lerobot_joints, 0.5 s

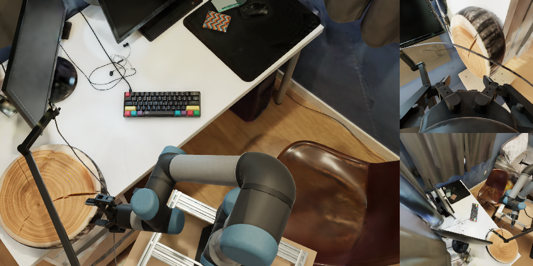R joints -88 -96 141 -25 79 -67, 419 195 183, 91 22 -34, -40 38 -83, 85. Camera -20 354 1603, 16 -35 -92, -91 -41 0
{"j1.pos": -88.4, "j2.pos": -95.8, "j3.pos": 141.1, "j4.pos": -25.0, "j5.pos": 78.6, "j6.pos": -66.7, "grip.pos": 100}

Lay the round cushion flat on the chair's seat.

{"j1.pos": -69.1, "j2.pos": -84.6, "j3.pos": 135.3, "j4.pos": -20.2, "j5.pos": 107.2, "j6.pos": -79.8, "grip.pos": 100}
